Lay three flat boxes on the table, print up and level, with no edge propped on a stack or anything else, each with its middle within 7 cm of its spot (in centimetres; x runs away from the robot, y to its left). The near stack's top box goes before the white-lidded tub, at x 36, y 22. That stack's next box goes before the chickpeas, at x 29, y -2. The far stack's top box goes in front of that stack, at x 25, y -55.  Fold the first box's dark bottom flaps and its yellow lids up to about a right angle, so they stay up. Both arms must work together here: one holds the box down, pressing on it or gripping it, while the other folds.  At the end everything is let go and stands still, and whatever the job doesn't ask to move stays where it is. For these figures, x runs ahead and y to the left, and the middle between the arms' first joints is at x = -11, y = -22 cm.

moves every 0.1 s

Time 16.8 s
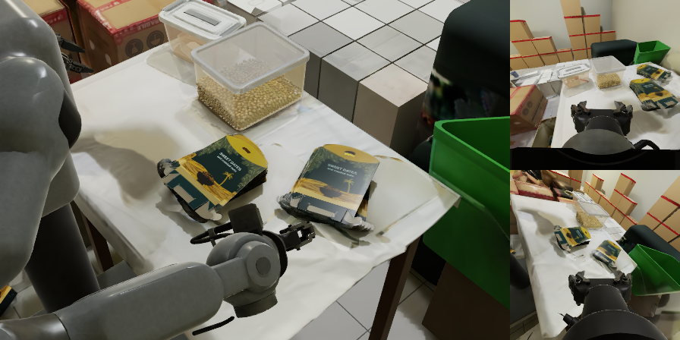C545 R521710412521568570592462510090e436630306 L406703546572561533541502409089e296660454

R474509517501493503500e519478498
R486505506500497502500e508490499
R495501502
hold
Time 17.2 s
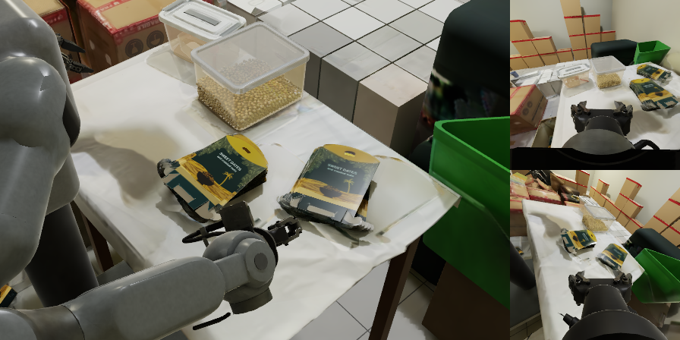C545 R515712417515568572592464515090e441624305 L406703546572561533541502409089e296660454

hold
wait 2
R496504505498495498494
R492507510496490495494
R487510516495486492487
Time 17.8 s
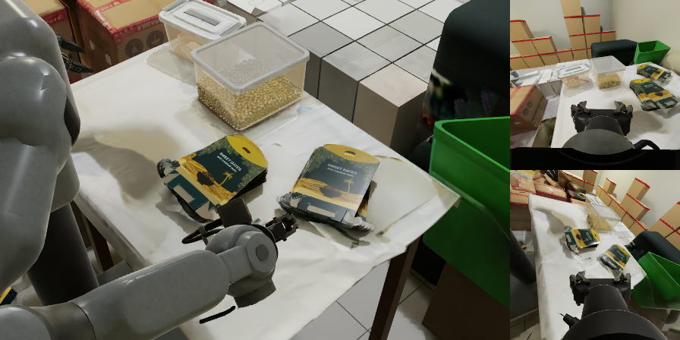C545 R513714419512570570588460524084e445624305 L406703546572561533541502409089e296660454

R484512520494483491490
R483513521494482491486
R484512522494481491490
R483512521494482491486
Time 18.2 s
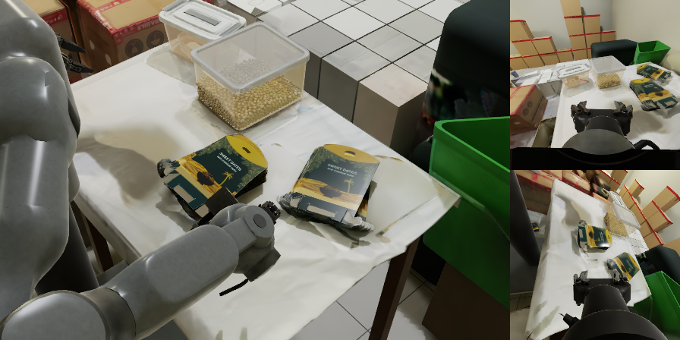C545 R508719426505575566573452549068e457622307 L406703546572561533541502409089e296660454

R483512522494482491490
R482512522494482491486
R483512522494481491490
R483512522493481491486
